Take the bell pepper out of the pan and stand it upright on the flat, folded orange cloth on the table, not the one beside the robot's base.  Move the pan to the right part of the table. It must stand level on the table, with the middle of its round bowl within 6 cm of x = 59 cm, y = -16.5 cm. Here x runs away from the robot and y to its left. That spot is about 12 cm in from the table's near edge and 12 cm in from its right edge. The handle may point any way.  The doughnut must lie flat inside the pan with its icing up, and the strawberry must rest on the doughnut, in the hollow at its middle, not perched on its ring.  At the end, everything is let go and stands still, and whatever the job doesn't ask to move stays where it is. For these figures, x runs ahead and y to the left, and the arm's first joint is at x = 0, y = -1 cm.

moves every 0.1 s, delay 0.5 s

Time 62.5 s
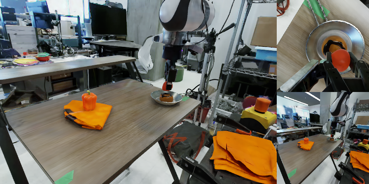C522 R535559412502600501496501400036e582421333

R494508508
R493506508
R493506508500499503490
R493506508500499503490
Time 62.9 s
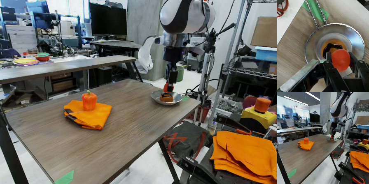C522 R536561411502600500496500400036e582421334

R494506507
R494505506
R495503504
R495501501
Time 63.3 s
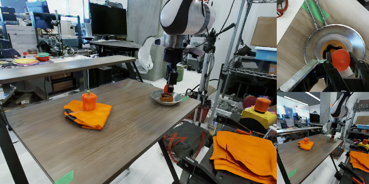C522 R536562412502600500496500400036e582422334

R497500500
hold
R500499499
R501499499
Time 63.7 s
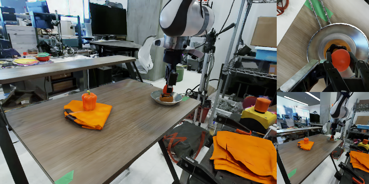C522 R535563413500600500497500400036e581423335

R502499499
R502499499
R501499498
R501499498
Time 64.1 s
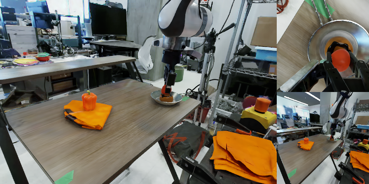C522 R534564414500600500497500400036e581424336

R501499498
R501499498
R501499498
R501499498
R501499498
R501499498
R501499498
R501501496
R501504495
R501506494
R501507496
R500506498
R500504500
R499504501501500500537
R499503501501500500537
R499503501501500500537
R499503501501500500528
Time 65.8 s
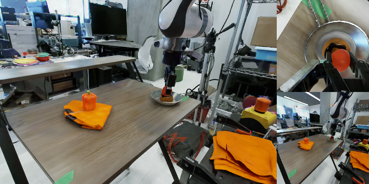C522 R535565412500600499497499400036e581424336

R499496501501500500518
R499490501501500500509
R500477500
R500466500
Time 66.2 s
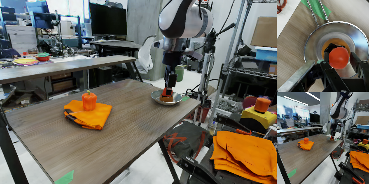C522 R535565412500600499497499400054e581424336

R500454499
R503447496
R505451494
R507457493
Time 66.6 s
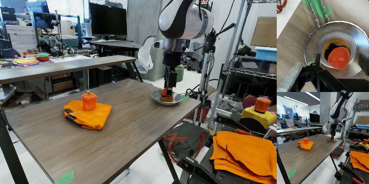C522 R535565412500600499497499400073e581424336

R508472492
R509483492499500497500
R509491493499500497500
R509494494499500497500
